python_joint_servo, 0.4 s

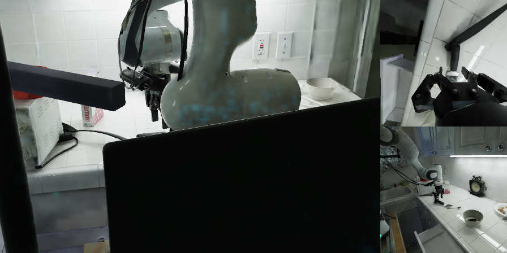R joints 6 20 1 -127 -3 146 77, 545 69 72, -2 -1 -100, 92 39 -2, 60. Camera -701 209 648, 89 -17 -43, -19 -98 0
arm.servo_j([0.110, 0.353, 0.012, -2.209, -0.044, 2.553, 1.350])
arm.gripper.move(0.060)

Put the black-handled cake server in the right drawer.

arm.servo_j([0.108, 0.475, 0.009, -2.149, -0.047, 2.630, 1.343])
